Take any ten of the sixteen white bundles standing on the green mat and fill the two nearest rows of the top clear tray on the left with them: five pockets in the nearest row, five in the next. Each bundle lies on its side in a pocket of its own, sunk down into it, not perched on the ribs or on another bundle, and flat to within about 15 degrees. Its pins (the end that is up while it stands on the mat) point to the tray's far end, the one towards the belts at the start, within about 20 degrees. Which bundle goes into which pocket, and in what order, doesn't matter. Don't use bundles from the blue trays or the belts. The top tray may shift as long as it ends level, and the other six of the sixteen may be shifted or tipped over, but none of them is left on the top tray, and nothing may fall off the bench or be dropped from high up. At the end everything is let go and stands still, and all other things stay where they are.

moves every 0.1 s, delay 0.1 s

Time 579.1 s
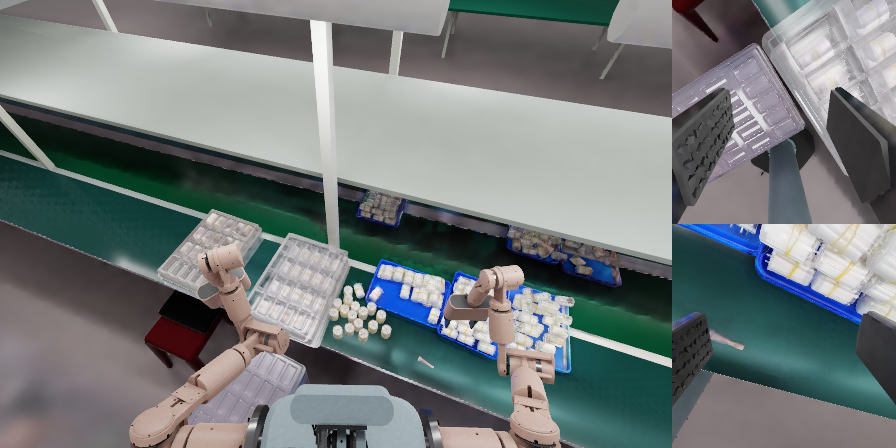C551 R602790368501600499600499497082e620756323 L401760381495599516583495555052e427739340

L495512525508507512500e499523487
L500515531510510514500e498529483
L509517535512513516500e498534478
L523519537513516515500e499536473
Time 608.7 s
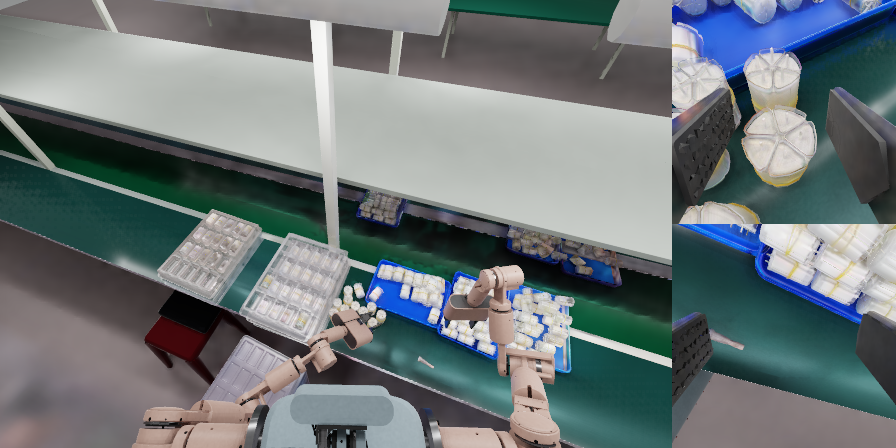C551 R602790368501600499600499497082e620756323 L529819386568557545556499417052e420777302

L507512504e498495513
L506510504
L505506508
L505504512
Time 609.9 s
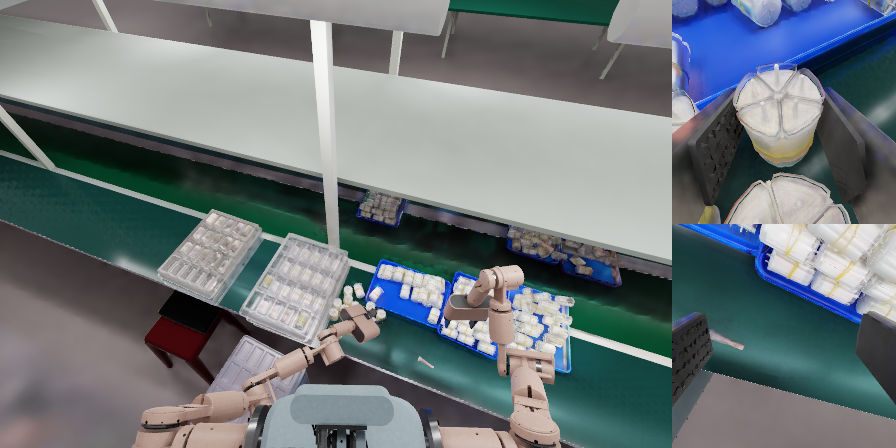C551 R602790368501600499600499497082e620756323 L537823393568557545555500417040e424771312

L500500500500500500490
L496484499499500501490
L493468497
L488455499498498502490
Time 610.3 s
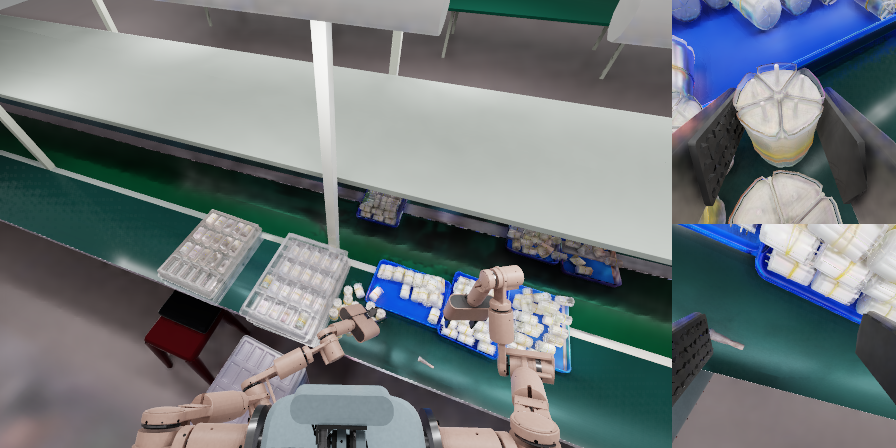C551 R602790368501600499600499497082e620756323 L536816393568558545555500417040e423770314

L483449501496497504490
L481446505494497505490
L479446508492497506490
L476447511490495508490e503462543
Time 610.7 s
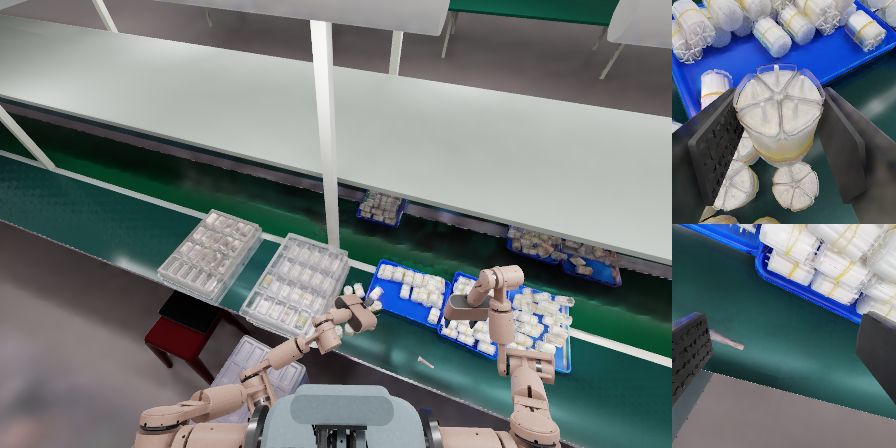C551 R602790368501600499600499497082e620756323 L527797394561568542559497420040e423764322

L474447514489494509490e504452548
L473448517489495510490
L473450518487494510490
L472451520487493511490e506427542
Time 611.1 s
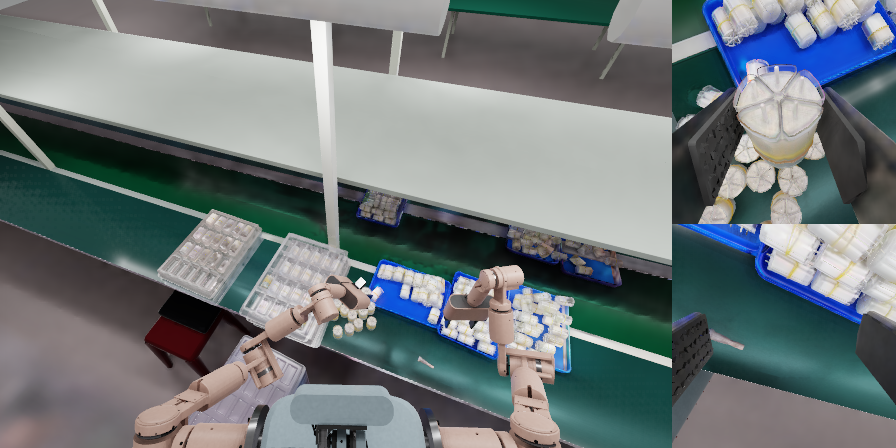C551 R602790368501600499600499497082e620756323 L515778400546582533567492426040e425743339

L470452521487493511490e502419539
L466452525488494511490
L466454526488494510490
L483470515494496505490
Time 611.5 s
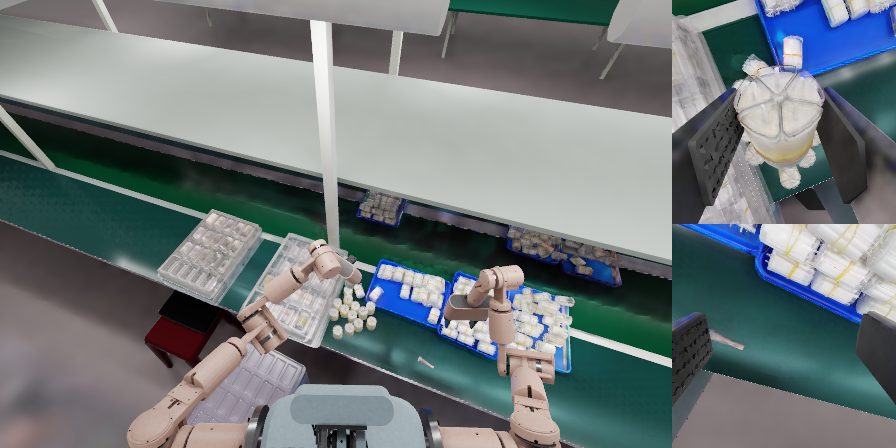C551 R602790368501600499600499497082e620756323 L502762409529594519575490435040e428717350

L496486506
hold
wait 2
L487509495496499503490e496499501
L455531483488495510490e485501505
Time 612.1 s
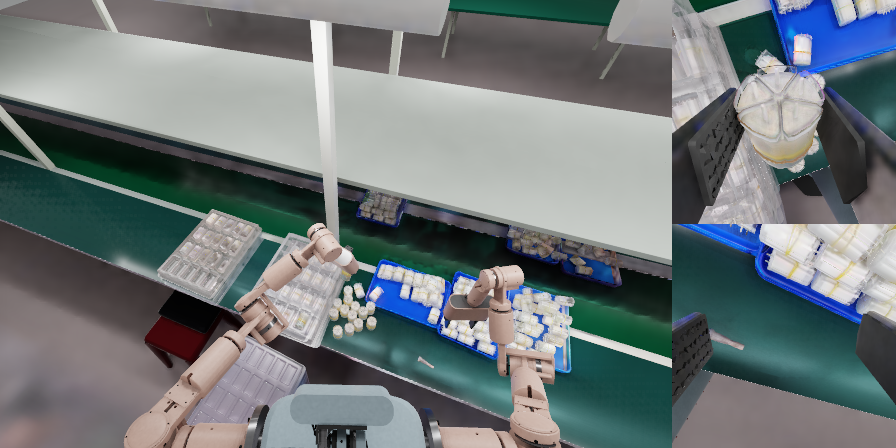C551 R602790368501600499600499497082e620756323 L500759409527595517576490436040e427706352

L418551467478490518490e472504508
L389557454472486523490e463505510
L383546447470485524490e459506509
L398530450474486521490e465504506
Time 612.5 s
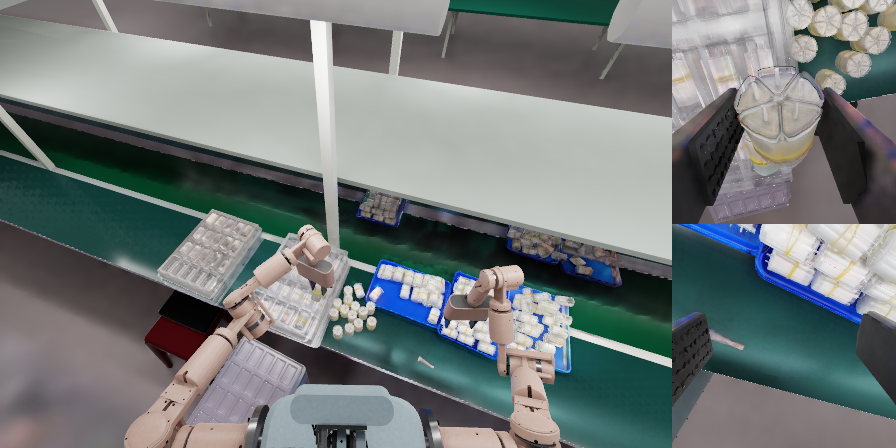C551 R602790368501600499600499497082e620756323 L460780392497599483588495453040e418708355

L435514466483490513490e475503504
L473505486493496505490e488502501
L494501497
hold
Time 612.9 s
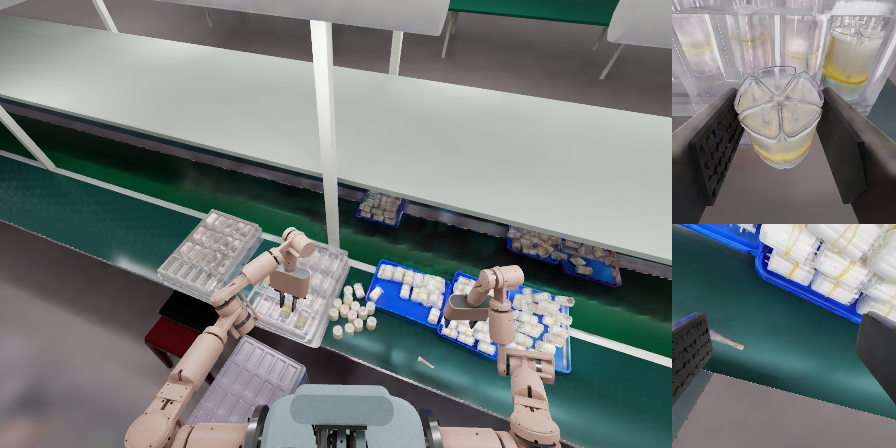C551 R602790368501600499600499497082e620756323 L443783384487594468593500462040e410709356

hold
hold
L499506500
L499512499
L499515499
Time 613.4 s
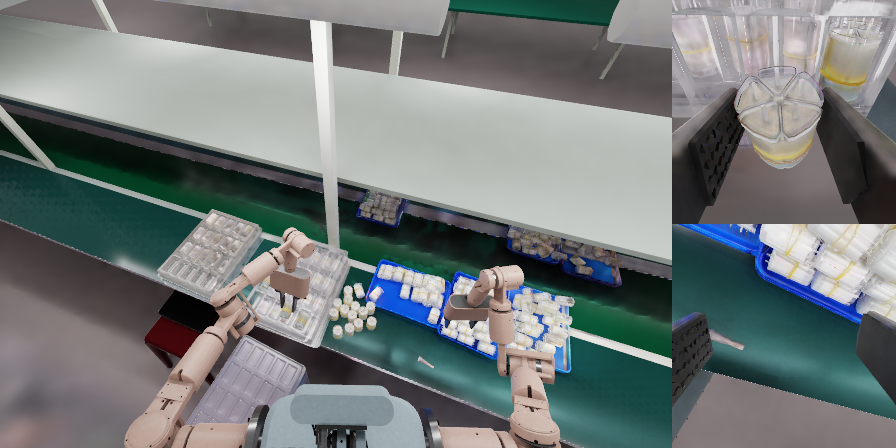C551 R602790368501600499600499497082e620756323 L443785384487594468593500462040e411710356

L500513499e504520496
L500513499e505522495
L501515498
L501516498
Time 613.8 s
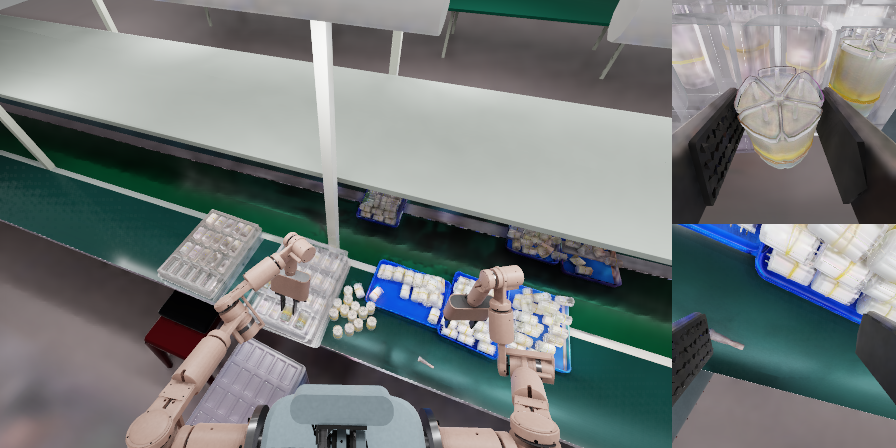C551 R602790368501600499600499497082e620756323 L443791384487594468593500463040e412716355

L500513499
L500507500500501500514
L500502500500501500512e502506498
L500500500500500500505e502505498
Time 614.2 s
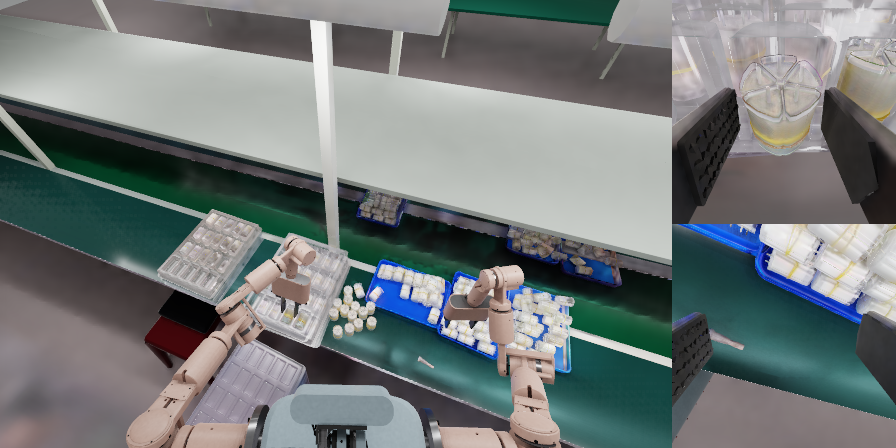C551 R602790368501600499600499497082e620756323 L443794384487594469593500462052e412718354

hold
hold
hold
L506487501506500498500
L512473503511501495500
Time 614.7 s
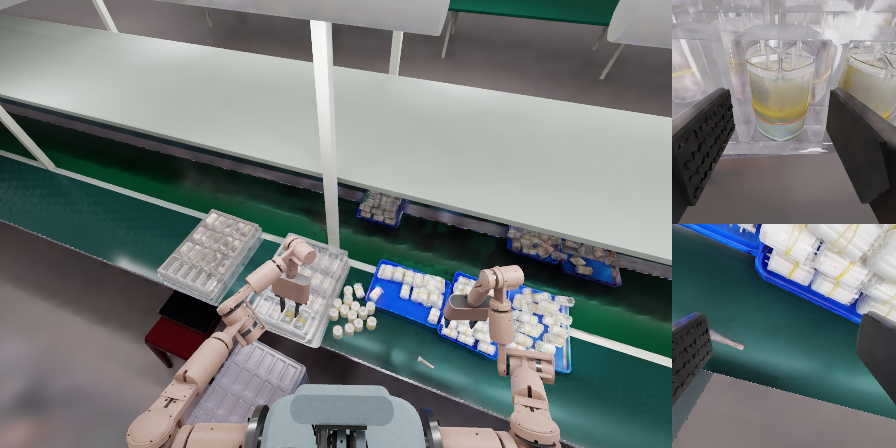C551 R602790368501600499600499497082e620756323 L444793384487595470593500462052e411720354

L514474504515502493500
L515480505517501492500
L515485504517502492500
L514487504517501492500
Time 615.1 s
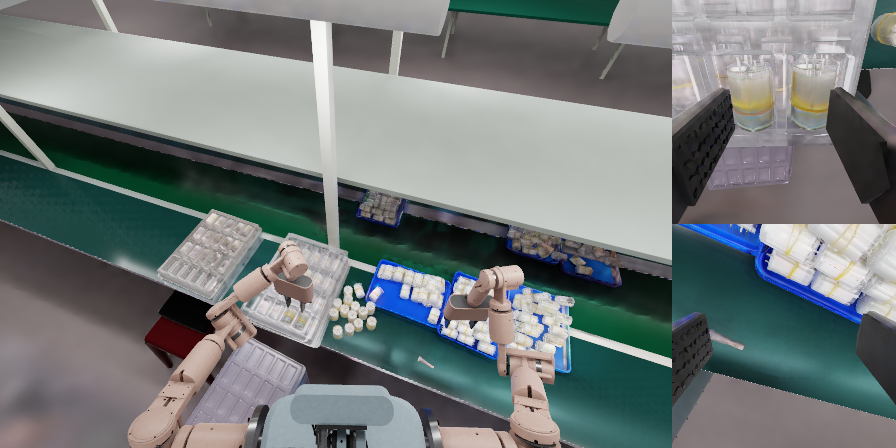C551 R602790368501600499600499497082e620756323 L452782385499600494592498460052e401727352

L514488504518501492500e488527489
L515489504518501492500e492529488
L517489503518501492500
L517489503518501492500
